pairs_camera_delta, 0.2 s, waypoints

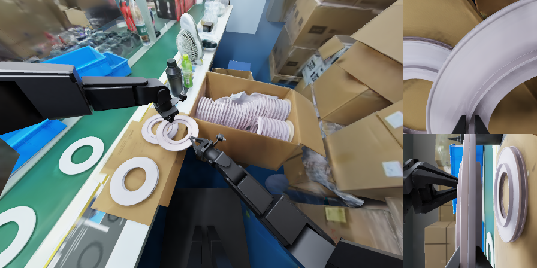R -40 24 505, -75 -56 35, 1 52 86, 8. L -146 -67 544, 4 52 85, 64 64 -42, 6. Base. Camera 543, 0 -50 -87

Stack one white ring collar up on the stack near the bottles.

R: position x=+0 y=-1 z=-3 rotation rx=+0.4 ry=-0.1 rz=+0.0 grip=-3 | L: position x=-8 y=-10 z=-7 rotation rx=+0.1 ry=-0.7 rz=-0.4 grip=-6 | base forward=+0 left=+0 turn_left=+0.0
